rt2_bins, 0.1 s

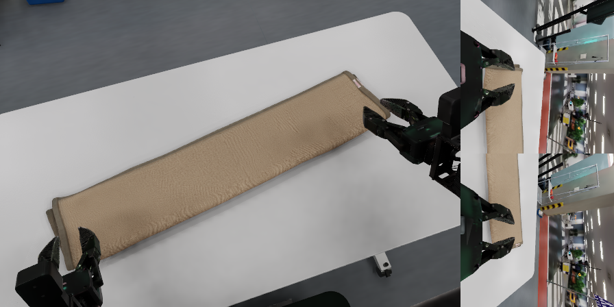R 500 -349 129, 89 13 -43, 13 -99 -3, 38. L 425 314 103, 88 8 -46, 10 -99 3, 39. Camera 150 83 858, 42 -13 -90, -30 -95 0

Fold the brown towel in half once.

0 137 113 120 124 139 129 148 126 134 120 127 141 131 150
